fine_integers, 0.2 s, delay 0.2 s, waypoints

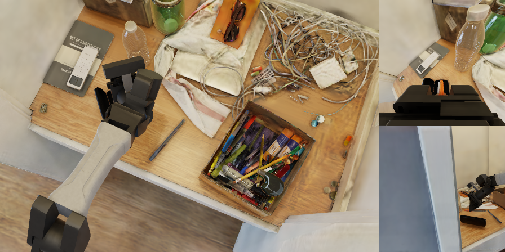R 570 116 78, 42 65 -64, 73 -66 -19, 10. Camera 360 -186 1007, 23 11 -97, 45 -89 0
56979,11604,7811,-22961,-8931,-9429,993

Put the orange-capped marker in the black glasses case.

56745,11440,7657,-23101,-8799,-9252,0
